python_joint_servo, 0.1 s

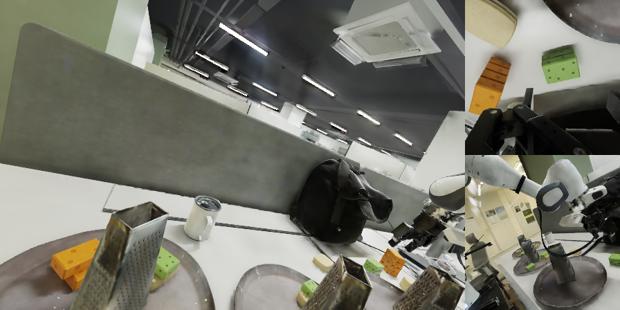R joints -46 38 10 -101 1 154 -25, 591 -425 146, 27 -8 -96, 26 97 -1, 81. Camera 312 513 346, 88 -45 -16, -37 -86 36
arm.servo_j([-0.799, 0.666, 0.175, -1.770, 0.022, 2.680, -0.443])
arm.gripper.move(0.081)

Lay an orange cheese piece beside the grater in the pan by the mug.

arm.servo_j([-0.749, 0.779, 0.101, -1.611, 0.029, 2.655, -0.297])
arm.gripper.move(0.080)
